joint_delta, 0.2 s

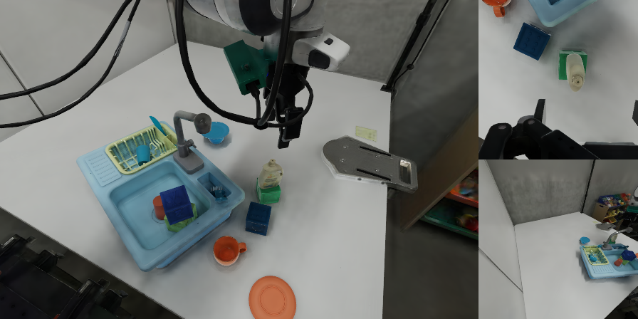R joints -22 33 -3 -102 2 135 29, 597 -275 228, -1 0 -100, 81 58 0, 88. Camera 201 -360 557, 64 27 -72, 41 -91 2

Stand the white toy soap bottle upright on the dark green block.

done
